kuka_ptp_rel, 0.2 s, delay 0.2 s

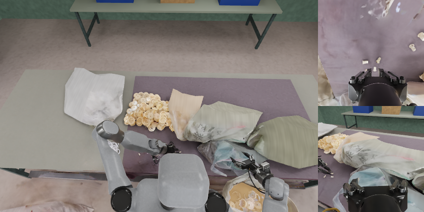R joints -133 52 109 123 49 -33 -52, 295 -444 225, 74 31 -60, 39 -92 0, 88. L joints 142 65 -75 -112 90 -6 8, 373 -99 16, 17 -63 -76, 97 25 0, 18. Camera -83 27 1350, 55 3 -84, 3 -100 -1

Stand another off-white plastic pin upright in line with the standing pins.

L: PTP_REL {A1 -0.04, A2 -0.10, A3 0.03, A4 0.04, A5 0.17, A6 0.03, A7 -0.33}
L: GRIP(1.0)
